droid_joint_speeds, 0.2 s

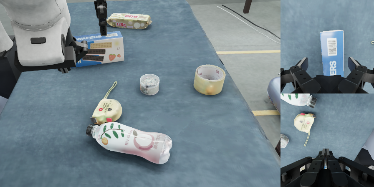R joints 3 -16 -7 -153 33 128 13, 382 -188 190, -5 47 -88, -100 -9 0, 1. L joints -2 2 -12 -144 1 145 -66, 449 140 123, -1 1 -100, 11 -99 -1, 85. Camera 524 -667 506, 5 76 -65, 100 -7 0

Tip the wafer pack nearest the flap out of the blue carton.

[0.00, -0.01, -0.01, 0.00, 0.00, 0.00, -0.02, 1.00, 0.00, 0.00, 0.00, 0.00, 0.00, 0.00, 0.00, 0.00]
